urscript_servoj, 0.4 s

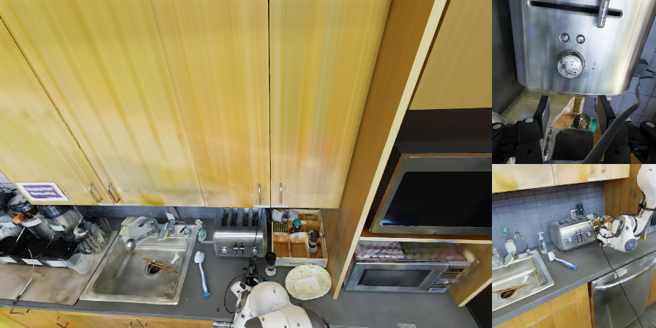R joints -9 25 25 -135 -155 114 63, 659 105 121, 98 -14 -13, 15 11 98, 49. Camera -2 37 1286, 79 9 -61, 6 -100 -7
servoj([-0.1579, 0.4284, 0.4379, -2.3620, -2.7059, 1.9817, 1.0971])
rq_move(111)

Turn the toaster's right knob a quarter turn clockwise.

servoj([-0.1155, 0.5201, 0.3630, -2.2201, -2.7612, 2.0407, 1.0149])
rq_move(109)
